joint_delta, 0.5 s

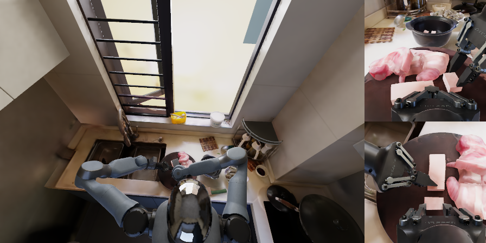R joints -150 -77 102 114 148 -4 71, 362 87 287, 32 13 -94, 39 -92 1, 31. L joints 143 29 -71 -101 -62 -13 28, 407 104 271, 15 -81 -57, -98 -18 0, 0. Camera -56 25 1433, 64 4 -76, 8 -100 2

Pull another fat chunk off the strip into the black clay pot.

R513504513510517500511498
